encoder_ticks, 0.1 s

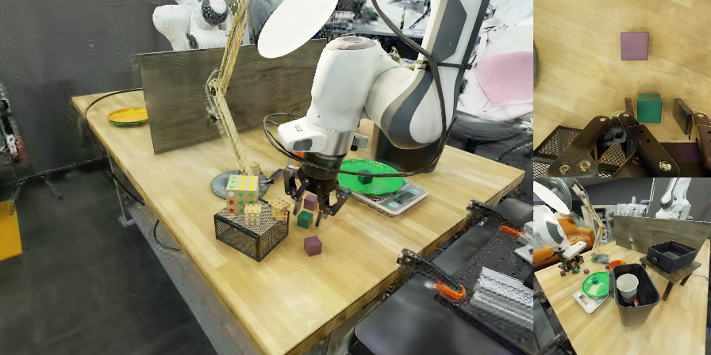R joints 14 24 2 -147 -47 179 -48, 405 182 26, 13 3 -99, -93 -33 -13, 48. Camera 35 587 423, 68 -54 -49, -61 -79 1
2206,2322,2072,373,1511,4081,1499,48

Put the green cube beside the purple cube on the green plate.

2216,2336,2060,380,1505,4103,1504,48
